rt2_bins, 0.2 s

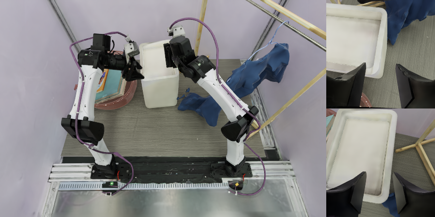R 438 -20 359, 89 20 -41, 23 -97 3, 48. L 363 127 351, 22 -88 -42, -97 -22 -4, 47. Camera -171 22 956, 49 1 -87, -1 -100 -2

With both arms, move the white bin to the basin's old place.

0 121 127 133 129 126 130 118 123 132 132 127 125 130 118
